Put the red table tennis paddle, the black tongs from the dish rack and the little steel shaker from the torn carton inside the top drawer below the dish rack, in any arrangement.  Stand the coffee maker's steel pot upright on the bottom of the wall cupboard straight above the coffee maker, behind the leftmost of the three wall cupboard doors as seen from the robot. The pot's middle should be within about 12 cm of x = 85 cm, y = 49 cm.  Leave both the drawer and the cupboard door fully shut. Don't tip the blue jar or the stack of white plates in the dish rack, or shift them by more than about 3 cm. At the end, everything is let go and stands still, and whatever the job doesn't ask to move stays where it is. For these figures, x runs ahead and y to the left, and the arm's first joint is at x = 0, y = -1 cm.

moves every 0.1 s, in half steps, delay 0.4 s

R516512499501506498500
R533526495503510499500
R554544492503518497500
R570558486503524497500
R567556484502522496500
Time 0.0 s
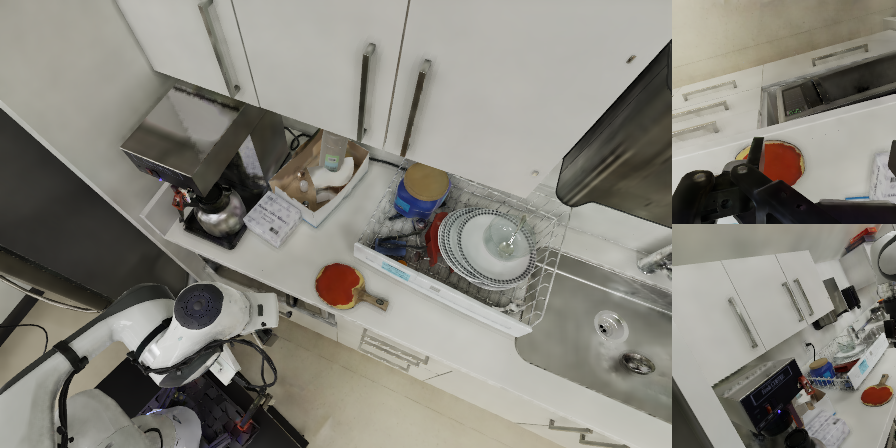C563 R451718297503599513423494564088e370627202

R571560484502522496500
R576560484502524496500
R580564484502526495500
R561550486502520496500
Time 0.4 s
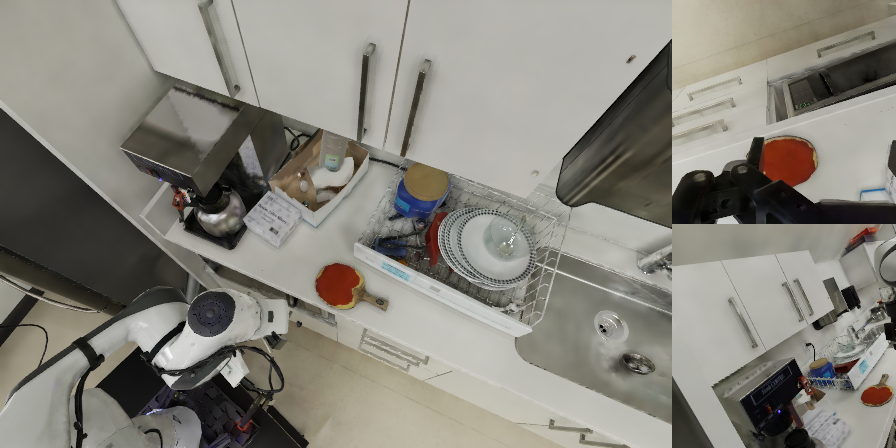C563 R457723296505599515428493569088e372624206

R562552484500520496500
R566552486502522496500
R577556485502526495500
R561544486502520496500
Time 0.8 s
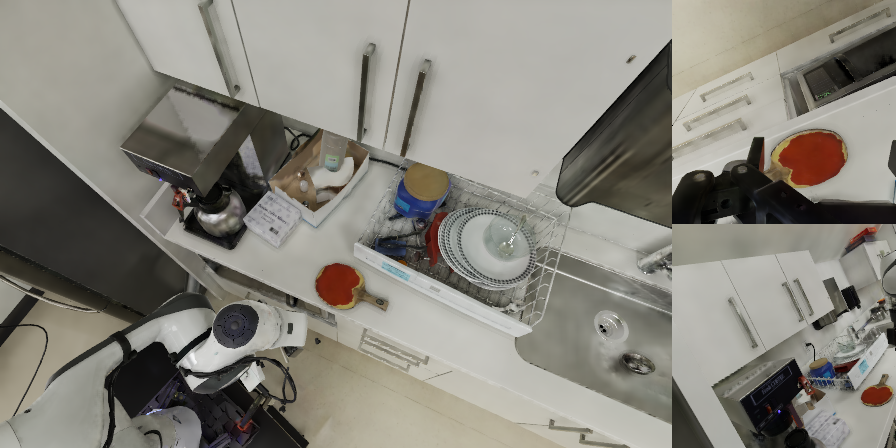C563 R467731295508598517435492576088e378621213

R565548488501520498500
R571550489503522497500
R580556488505526498500
R564546490504522500500
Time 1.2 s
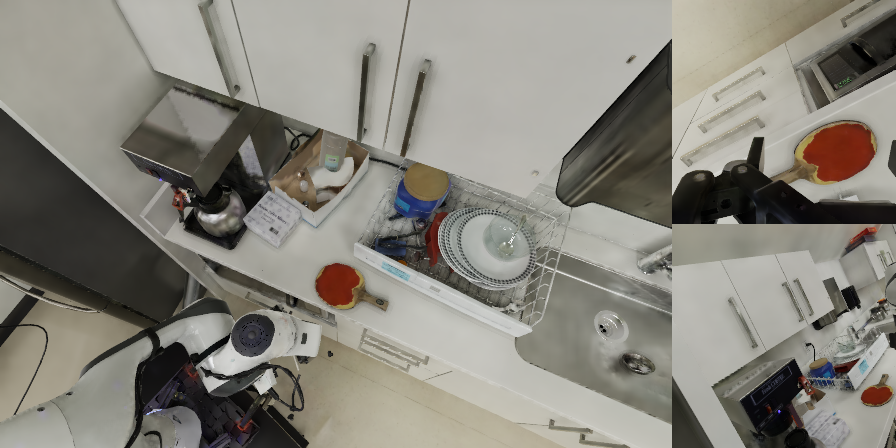C563 R475738293511598517442492581088e384619219

R566550491506522501500
R570554492509522500500
R577562491512522499500
R560550494507516499500
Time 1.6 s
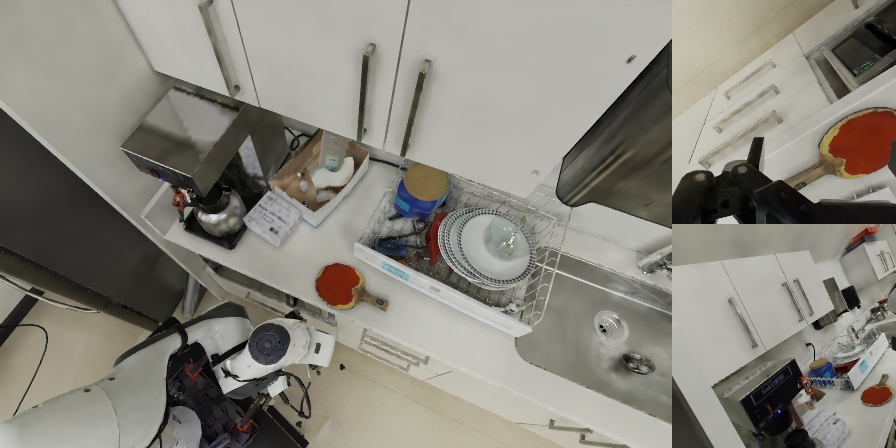C563 R484746291514597518452491587088e394618227

R562554493509516500500
R566558495512518499500
R574564492516520499500
R561552493510512498500
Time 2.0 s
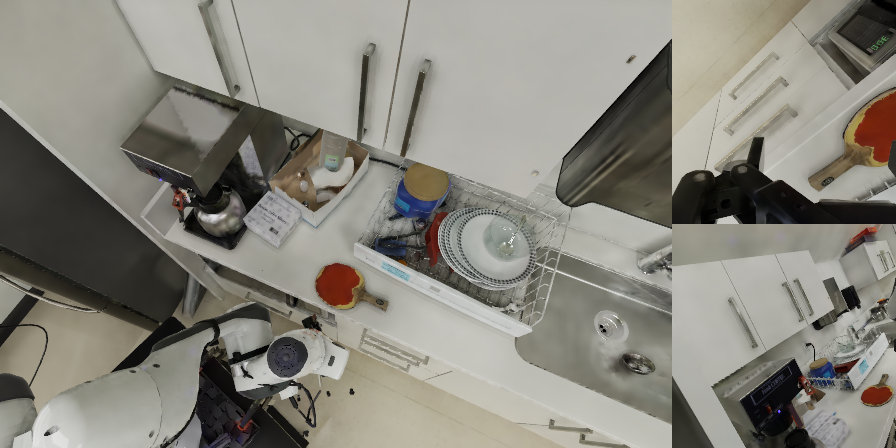C563 R493753289516596521463486592088e403619234

R563558492510512498500
R567562493515516500500
R570564492517518501500
R573572489523520504500
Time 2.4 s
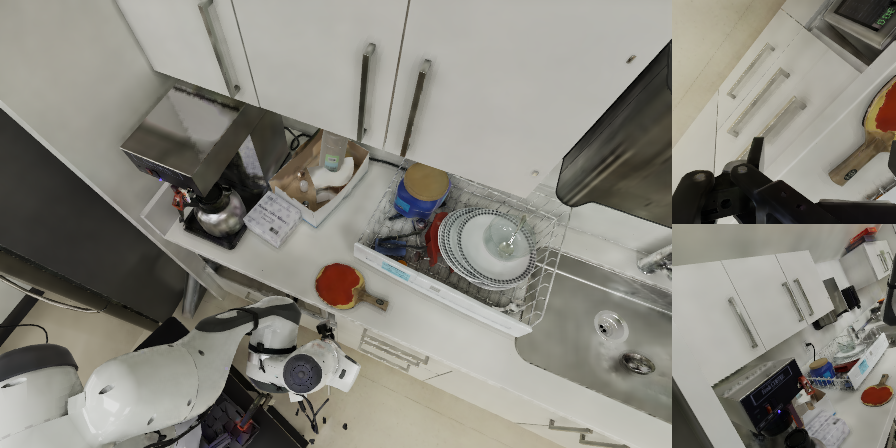C563 R499760289517595527472479594088e411621243

R574576492529520504500
R563566496527516504500
R564568494530516503500
R563572496534518502500
